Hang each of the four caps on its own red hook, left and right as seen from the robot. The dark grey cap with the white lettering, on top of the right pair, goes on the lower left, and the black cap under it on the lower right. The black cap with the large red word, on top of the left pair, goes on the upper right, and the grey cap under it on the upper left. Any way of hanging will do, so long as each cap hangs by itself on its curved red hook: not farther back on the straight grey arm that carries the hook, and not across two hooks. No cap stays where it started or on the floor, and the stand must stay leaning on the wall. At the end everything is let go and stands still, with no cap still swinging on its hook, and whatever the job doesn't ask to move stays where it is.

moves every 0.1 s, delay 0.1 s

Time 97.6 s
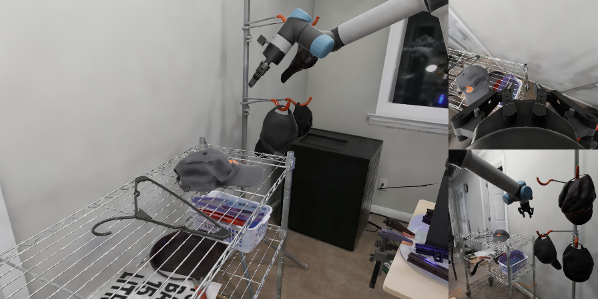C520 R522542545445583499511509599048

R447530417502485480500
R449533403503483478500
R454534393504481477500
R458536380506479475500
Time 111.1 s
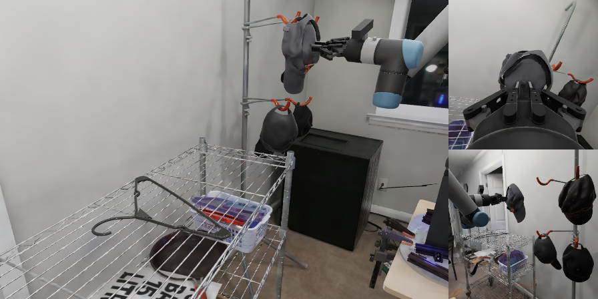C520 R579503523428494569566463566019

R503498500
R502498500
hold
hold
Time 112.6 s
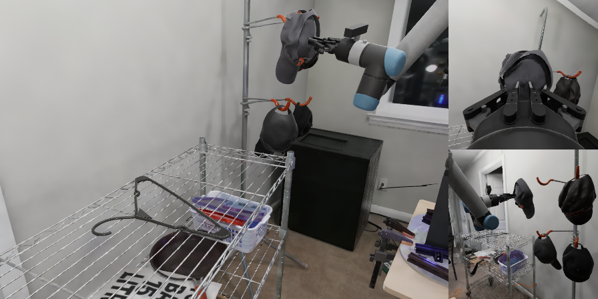C520 R580498545440475576580488559019

R507499540500504517490
R504500521500502509490
R501501510500501504490
R500501505
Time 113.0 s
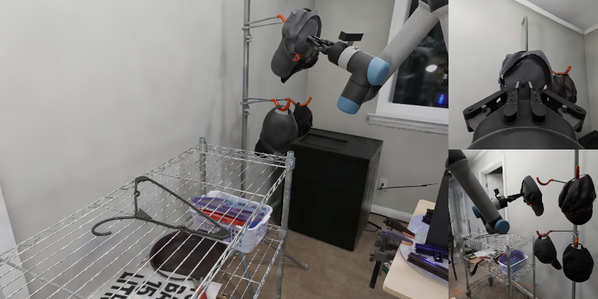C520 R582498554447467578583500556019

R499501502
hold
hold
hold
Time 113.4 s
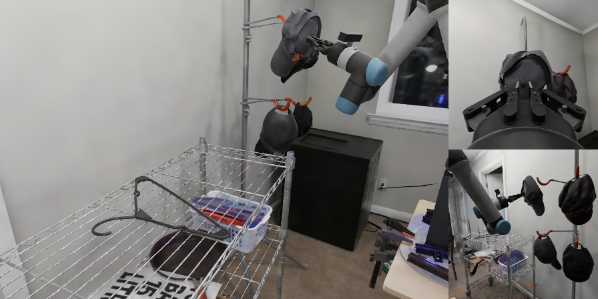C520 R582498555447466578583500556019

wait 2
R497498504
R494496509
R491494513
R489493517
R489493517
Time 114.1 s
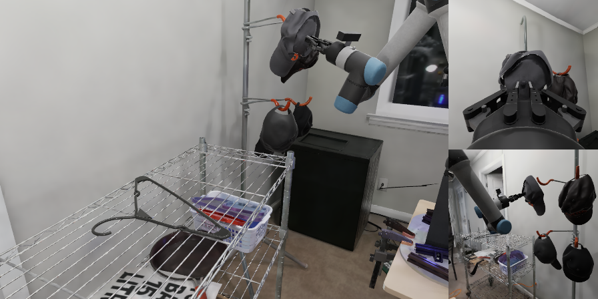C520 R581497557447466578583500556019

R488493518
R488493518
R487492519
R487492519
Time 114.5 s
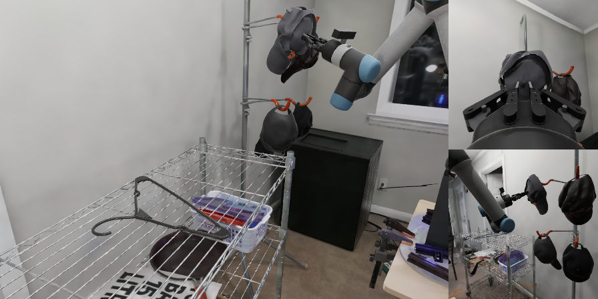C520 R578495561447466578583500556019

R488493518
R487494518
R487495518
R489497515
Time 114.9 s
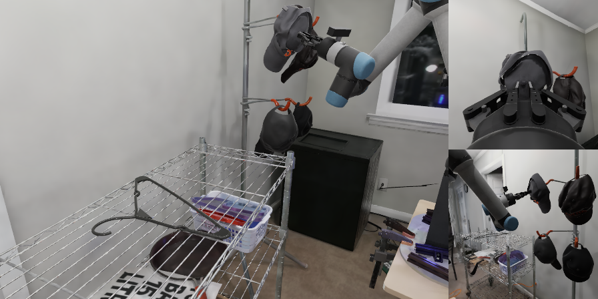C520 R575494566447466578583500556019

R491502513
R493507511
R495508508
R495510506
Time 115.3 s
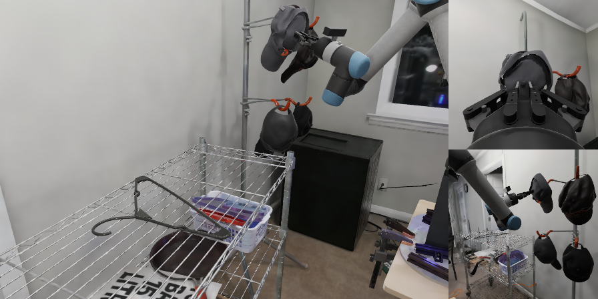C520 R573494569447466578583500556019

R496511505
R496512505
R496512505
R497511505
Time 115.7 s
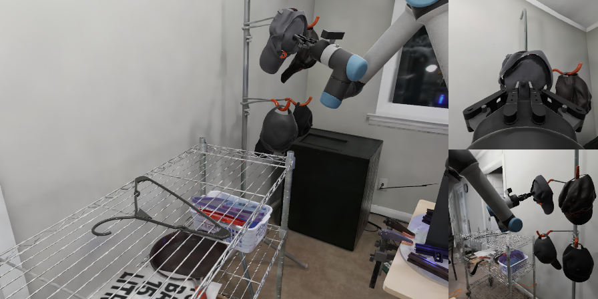C520 R572497570447466578583500556019

R497509504
R498508504
R498508504
R498507503
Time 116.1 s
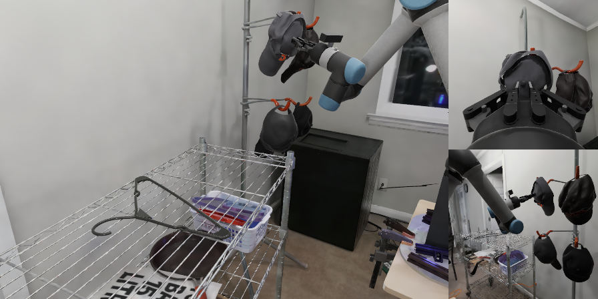C520 R571499571447466578583500556019

R498507503
R498506503
R498505502
R498504502
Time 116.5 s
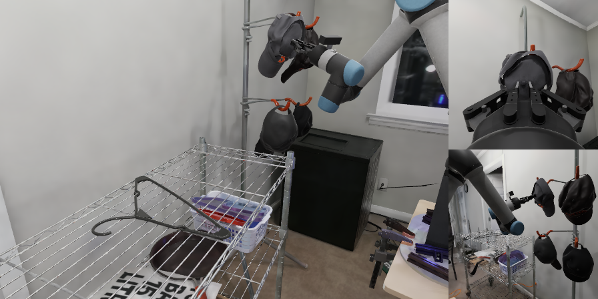C520 R571501572447466578583500556019

R498504502
R499503502
R499503502
R499503502
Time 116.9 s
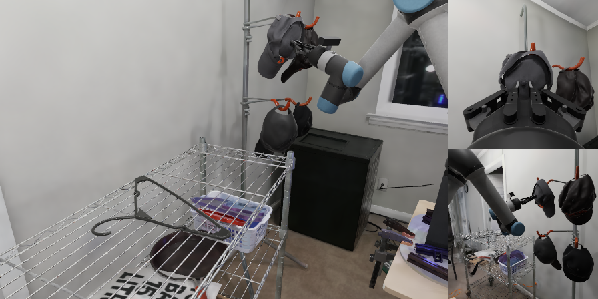C520 R571502572447466578583500556019

R499503503
R498503503
R498503503
R498503502
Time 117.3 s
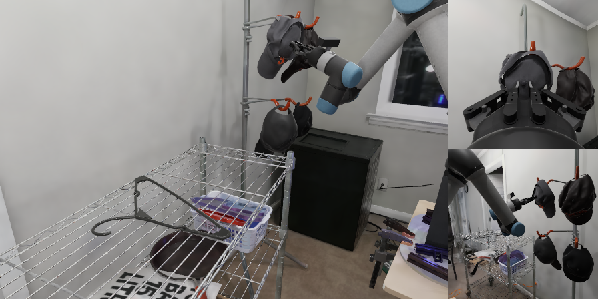C520 R570503573447466578583500556019

R498503502
R499503502
R499503502
R499502501
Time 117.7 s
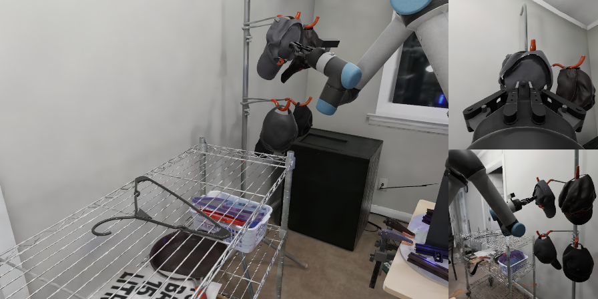C520 R570503573447466578583500556019

hold
hold
hold
hold
R500500500500499500529
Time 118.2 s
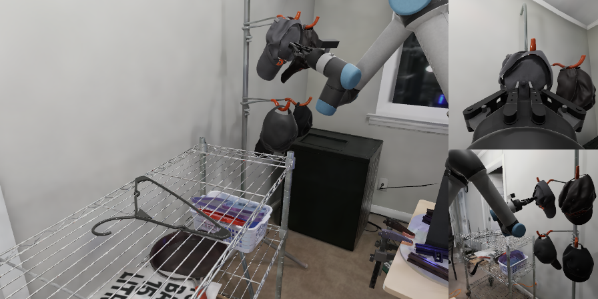C520 R570504573447466578583500556019

R500500500500500500529
R500500500500500500529
R501500500500500500529
R501500500500500500523
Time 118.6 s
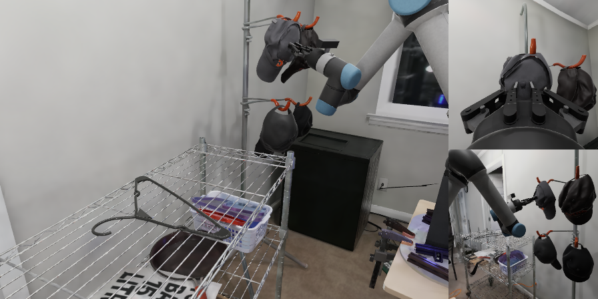C520 R570504573447466578583500556041

R500500500500500500508
hold
hold
hold
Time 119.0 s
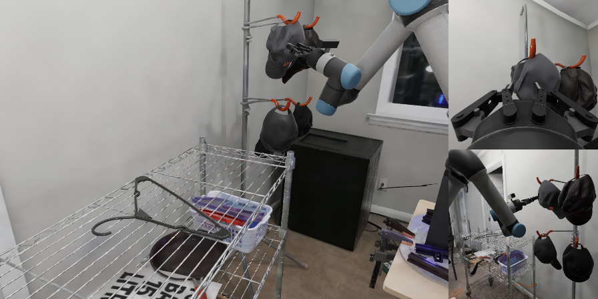C520 R570504573447466578583500556048

hold
hold
hold
hold
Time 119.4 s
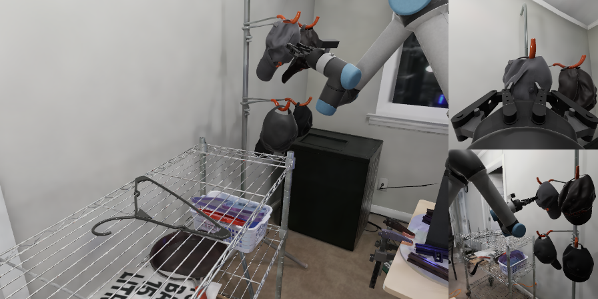C520 R570504573447466578583500556048

hold
hold
hold
hold
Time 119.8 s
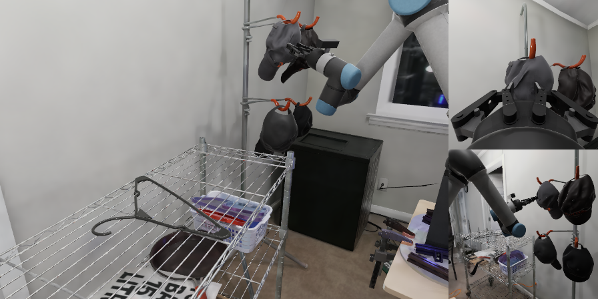C520 R570504573447466578583500556048

hold
hold
R505500492
R518500472
R535500447
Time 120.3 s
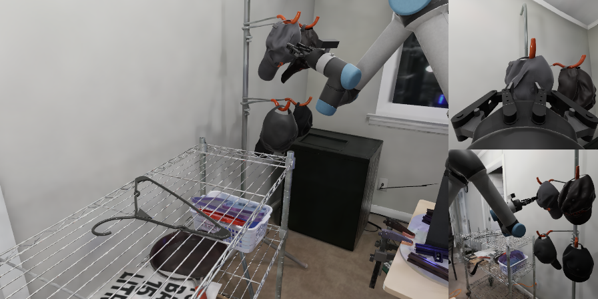C520 R570504572447466578583500556048

R552499425
R561498416
R557498425
R543498446
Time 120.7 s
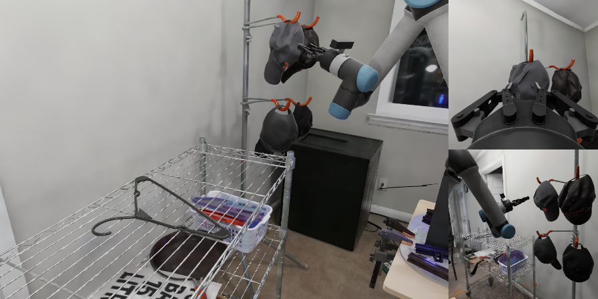C520 R581504555447467578583500556048

R528498467
R515498482
R508498491
R504499496
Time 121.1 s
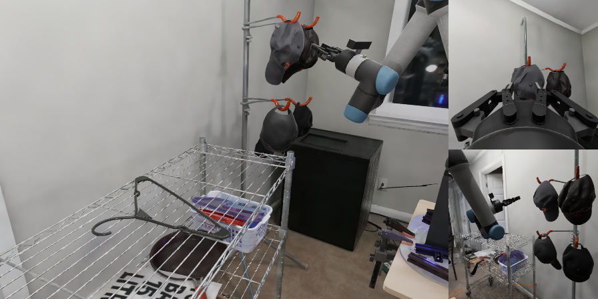C520 R588504547447467578583500556048

R502499498
hold
hold
hold
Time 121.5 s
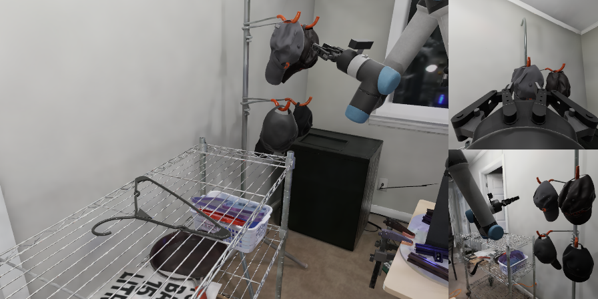C520 R588504546447466578583500556048

hold
hold
hold
hold
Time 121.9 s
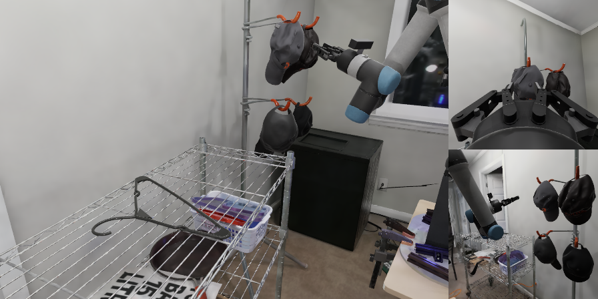C520 R588504546447466578583500556048

hold
hold
hold
hold
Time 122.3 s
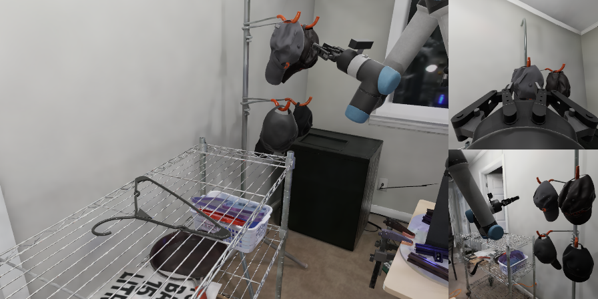C520 R588504546447466578583500556048

hold
hold
hold
hold
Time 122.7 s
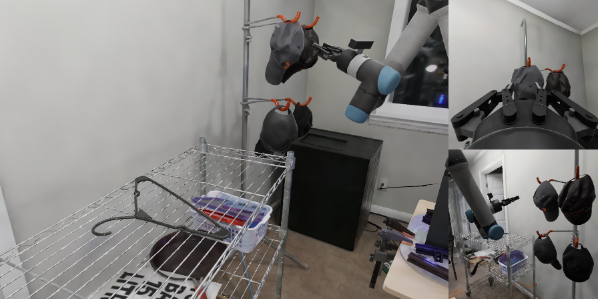C520 R588503546447466578583500556048

done
